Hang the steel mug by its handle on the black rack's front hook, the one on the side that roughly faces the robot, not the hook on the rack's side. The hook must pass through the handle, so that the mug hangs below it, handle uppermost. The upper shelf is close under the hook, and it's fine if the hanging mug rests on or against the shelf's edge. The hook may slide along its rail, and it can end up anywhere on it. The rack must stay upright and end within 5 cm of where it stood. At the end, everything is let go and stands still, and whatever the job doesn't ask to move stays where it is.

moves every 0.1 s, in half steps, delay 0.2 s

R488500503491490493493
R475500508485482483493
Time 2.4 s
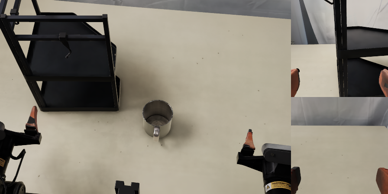C558 R575692343515523596599499485099 L419684358506510599600506493099

R455500514471464468491
R439494519464450455494
R430494524460442451490
R428496524460438449493
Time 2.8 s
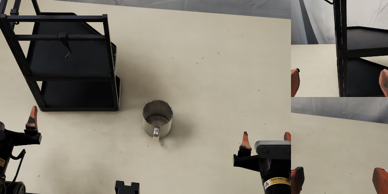C558 R568693345502535593599486503087 L419684358506510599600506493099

R430498526464436447490
R430500526466432449493
R428502526466428453491
R422504528466426457493
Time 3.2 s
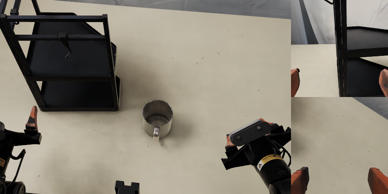C558 R557693349485558580583463542074 L419684358506510599600506493099

R422504528469424458490
R424506528471424460493
R424508526473422464491
R422510526473420466493
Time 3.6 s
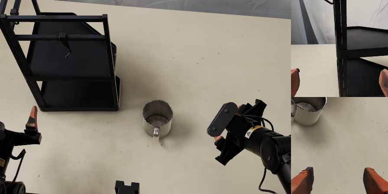C558 R544694354472577557547459578062 L419684358506510599600506493099

R422512526473416470490
R424512526474416474493
R426516524476414476500
R426514522478412480500
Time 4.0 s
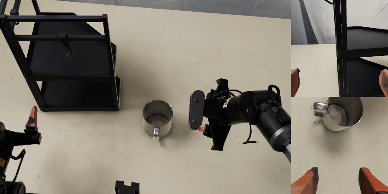C558 R532697359468591528499470595050 L419684358506510599600506493099

R430516522479414484500
R431516520479418486500
R449512510483436489500
R462508505487454493500
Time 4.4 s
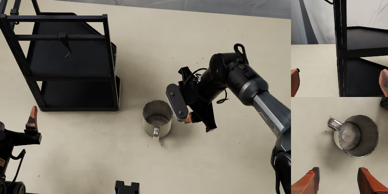C558 R520699364471596503453483586050 L419684358506510599600506493099

R480504500492474497500
R492502499496486498500
R496500496498494500500
R498500496
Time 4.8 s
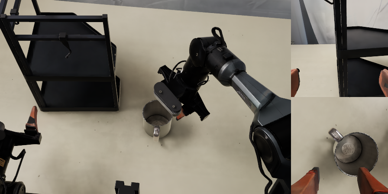C558 R516701365473596493437489577050 L419684358506510599600506493099

R498500498
R496500498
R498500496
hold
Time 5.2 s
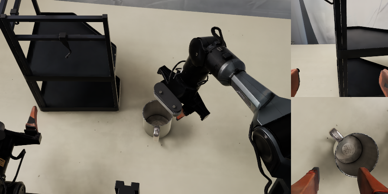C558 R516701365474596492436489576050 L419684358506510599600506493099

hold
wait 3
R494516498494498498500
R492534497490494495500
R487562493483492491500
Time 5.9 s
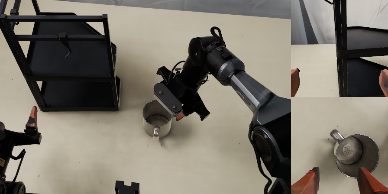C558 R515701365474596491436490576050 L419684358506510599600506493099

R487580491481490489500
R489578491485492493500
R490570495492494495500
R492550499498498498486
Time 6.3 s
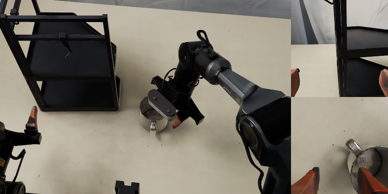C558 R513713363480596479431502573050 L419684358506510599600506493099

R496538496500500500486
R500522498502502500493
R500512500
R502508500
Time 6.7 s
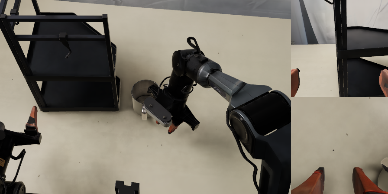C558 R512719362480595477430503572036 L419684358506510599600506493099

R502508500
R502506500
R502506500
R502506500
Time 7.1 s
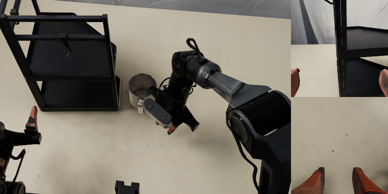C558 R512719362480595478430503572036 L419684358506510599600506493099

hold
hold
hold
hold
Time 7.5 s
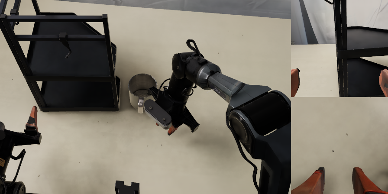C558 R512720362480596478431502572036 L419684358506510599600506493099

R501484510502500502500
R500470520504502504500
R497444538511506509509
R496420554515508513509
R492412569517512515509
R486412575517512517505
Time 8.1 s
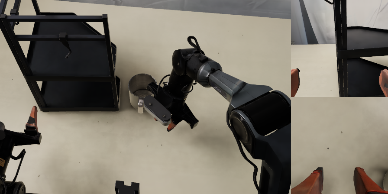C558 R511715367477596483432497573044 L419684358506510599600506493099

R480424576517512517500
R478438576515510515500
R483460560509508511500
R487474543505508508500
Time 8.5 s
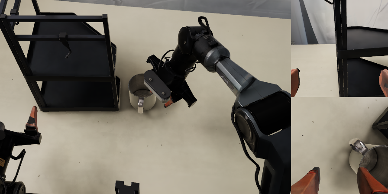C558 R507702380468595496437482575049 L419684358506510599600506493099

R496484522500506506500
R501490510
R502492504
R502492504
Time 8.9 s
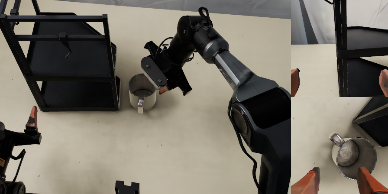C558 R506700385464593499440478577049 L419684358506510599600506493099

R504494504
R504494504
R502494502
R502496502
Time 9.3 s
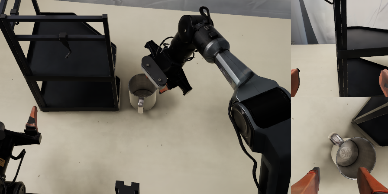C558 R506700385464593499440478577049 L419684358506510599600506493099

hold
hold
hold
hold
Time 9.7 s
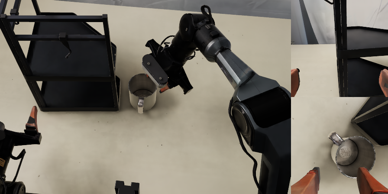C558 R506699386464593499440478577049 L419684358506510599600506493099

R496512500498498498500
R494524500494498496500
R488546499489496493500
R484562495487496491500
R482570495487496491500
R481572493489496493500
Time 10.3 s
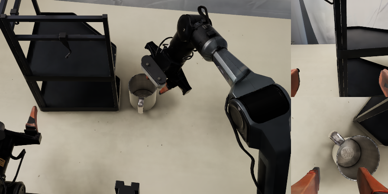C558 R505705386466594494440484578049 L419684358506510599600506493099

R484562497496496494500
R484552501
R486538501504498498487
R490530499502498498487
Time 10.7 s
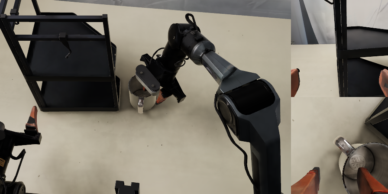C558 R503716385469594487439491578049 L419684358506510599600506493099

R494520498502498500493
R496512498
R498508496
R496508496
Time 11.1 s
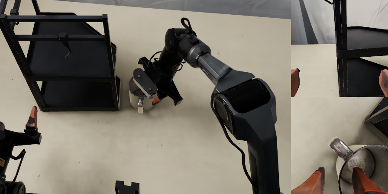C558 R502719385469594488439491579036 L419684358506510599600506493099

R496506496
R496506496
R498504496
R498502498
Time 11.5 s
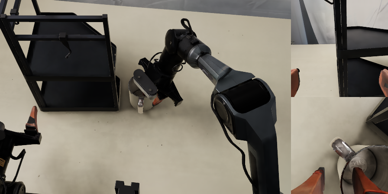C558 R502719385469594487439491579036 L419684358506510599600506493099

hold
hold
hold
R500498500500498500463
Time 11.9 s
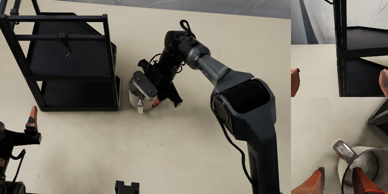C558 R502720385470594487438491578036 L419684358506510599600506493099

R500498500500498500463
R500498500500500500479
R498498502502500500495
R498498502502500500495
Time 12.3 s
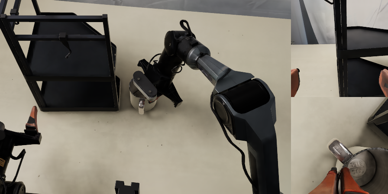C558 R502720385469594487438490578006 L419684358506510599600506493099

R500498502500500500495
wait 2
R500472502502502500495
R502446502
R505410482504528500495
R507382459506554500495
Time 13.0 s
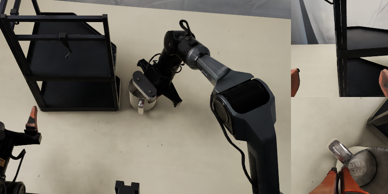C558 R501718385469594488438490578006 L419684358506510599600506493099

R501388442504574506495
R493410434503582510495
R487434437503584516495
R481444441504584522495
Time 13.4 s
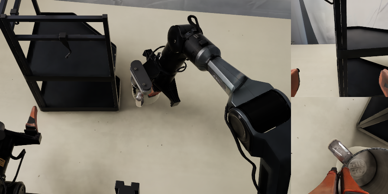C558 R501700376466594501468488594006 L419684358506510599600506493099

R476448446502582528495
R472450450501578534495
R468452454499574540495
R464452457500570544495
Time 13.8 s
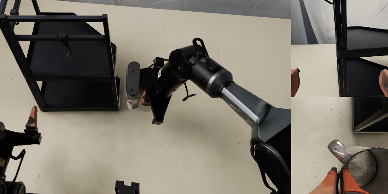C558 R498692365460590518514486598005 L419684358506510599600506493099

R459452463498564552495
R453450468499560556495
R448448476497554562495
R442446483495550567495
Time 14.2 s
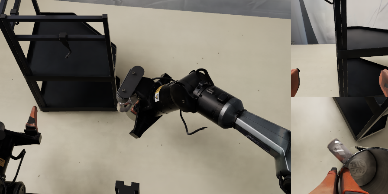C558 R491686356449579533552498586005 L419684358506510599600506493099

R435442491494542573495
R431438496492534577495
R426432502489524581495
R424428506487516583495
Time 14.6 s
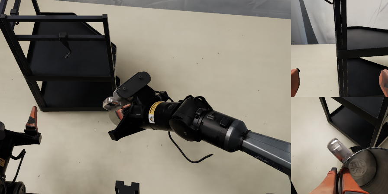C558 R482681353435561546570524567005 L419684358506510599600506493099

R431430514488510575495
R445448511487502559495
R440450507483494562495
R437446509479484564495
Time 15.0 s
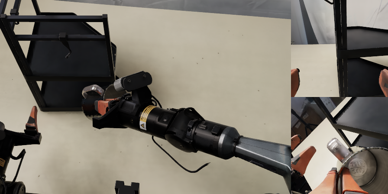C558 R471672355420535549560556557005 L419684358506510599600506493099

R433438513476480570495
R449444510481480558495
R462446505488482545495
R480456504496488528495
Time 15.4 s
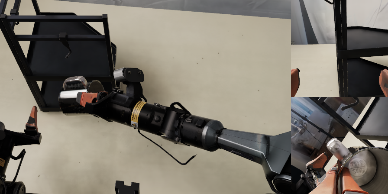C558 R461668357410515540535580549005 L419684358506510599600506493099

R490466503501492516495
R494474500505496510495
R496478500507498507495
R498478500506498505495
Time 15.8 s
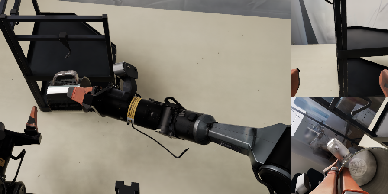C558 R459665357407507537525585546005 L419684358506510599600506493099

R498478500506498505495
R498480502504498506495
R498486502
R500492500
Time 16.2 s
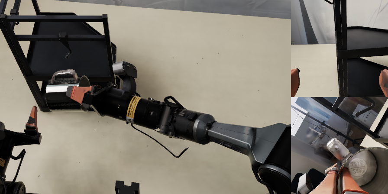C558 R458663357407505536523585548005 L419684358506510599600506493099

hold
hold
hold
R495498516498502504495
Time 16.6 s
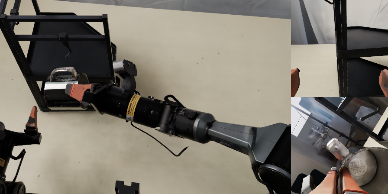C558 R458662357407503536522585549005 L419684358506510599600506493099

R490496531495506508495
R488496547493508513495
R489498557491508515495
R494504553493506511495
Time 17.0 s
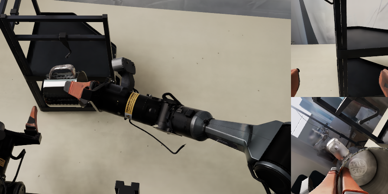C558 R456663361407502537521585548005 L419684358506510599600506493099

R500508544495504508495
R501512536496502504495
R500514530
R496518524
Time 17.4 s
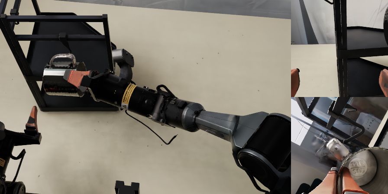C558 R456664369409499540518588544005 L419684358506510599600506493099

R494520521
R493518515
R493512509
R496504502
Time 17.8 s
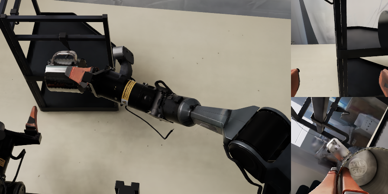C558 R455668373408499540518588544005 L419684358506510599600506493099

hold
hold
hold
R498502500500500500540
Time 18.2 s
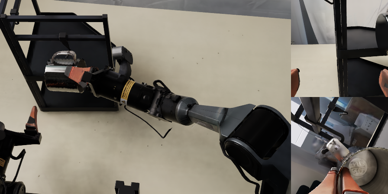C558 R455668374408498540518588544005 L419684358506510599600506493099

R498502500500500500540
R500504500500500500534
R500510500498502498514
R500512502
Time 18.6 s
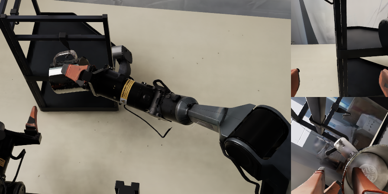C558 R454667373408496539516588545046 L419684358506510599600506493099

R500512502
R500512500
R500512500
R510510497
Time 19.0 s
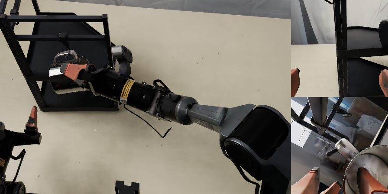C558 R455667374408496540516588545049 L419684358506510599600506493099

R519512492
R541508481
R560494471
R574484468
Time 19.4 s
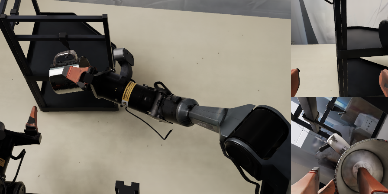C558 R457671372409500540519588543049 L419684358506510599600506493099

R579482463504498504500
R564484467504496504500
R548486472504496504500
R527486482
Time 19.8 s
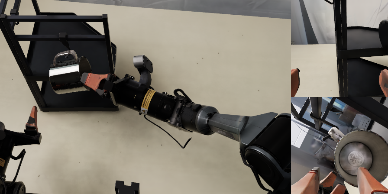C558 R469670368409499541519588543049 L419684358506510599600506493099

R513486489
R505488494
R505488494
R506488496
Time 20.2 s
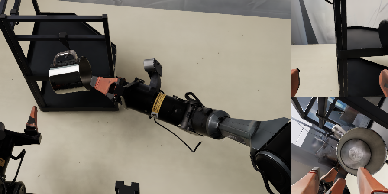C558 R472669366409499541518588544049 L419684358506510599600506493099

R506488496
R504490496
R502494496
hold
hold
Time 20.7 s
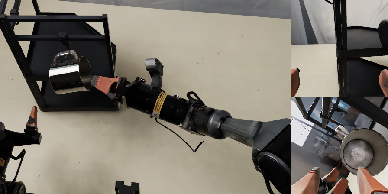C558 R472668366408497540517588545049 L419684358506510599600506493099

hold
hold
hold
hold
